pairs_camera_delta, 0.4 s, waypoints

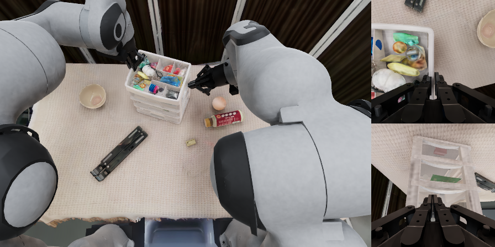R 28 -152 784, -79 15 60, -9 93 -35, 1. L -200 -215 748, 0 37 93, -95 -29 12, 5. Camera 842, 1 -37 -93

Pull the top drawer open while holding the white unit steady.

R: position x=-9 y=-7 z=+4 rotation rx=-1.0 ry=+0.6 rz=+1.2 grip=-1 | L: position x=-1 y=+5 z=+7 rotation rx=+0.2 ry=-0.1 rz=-0.2 grip=-5
